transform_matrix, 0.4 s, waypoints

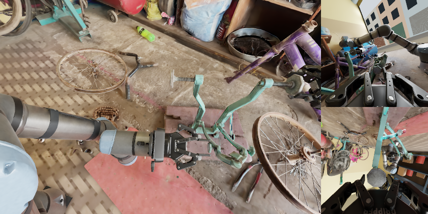R 595 -282 404, -26 97 1, -95 -25 -18, 76. L 347 -75 303, 27 -96 0, -90 -25 -35, 40. Camera 152 4 751, 54 19 -82, 33 -94 -1
right matrix: 0.174 -0.950 -0.260 0.595 0.053 -0.255 0.966 -0.282 -0.983 -0.182 0.006 0.404; gripper: 0.076
left matrix: -0.335 -0.904 0.266 0.347 -0.096 -0.248 -0.964 -0.075 0.938 -0.348 -0.003 0.303; gripper: 0.040

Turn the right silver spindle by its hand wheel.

right matrix: 0.181 -0.949 -0.260 0.594 0.054 -0.255 0.966 -0.282 -0.982 -0.188 0.005 0.406
left matrix: 0.269 -0.926 0.265 0.347 0.071 -0.256 -0.964 -0.075 0.961 0.278 -0.003 0.303; gripper: 0.010
